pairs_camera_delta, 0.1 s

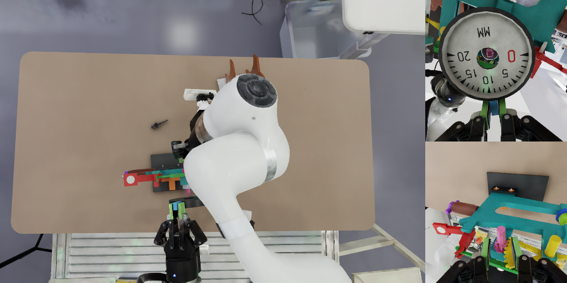R -58 39 766, -38 35 86, 91 -4 42, 29. L -84 160 727, -9 -99 8, -93 11 35, 10. Camera 1020, 6 -8 -99

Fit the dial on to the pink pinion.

R: position x=-2 y=+1 z=+4 grip=+1 | L: position x=-1 y=-3 z=+1 rotation rx=+0.3 ry=-0.2 rz=+0.1 grip=-10
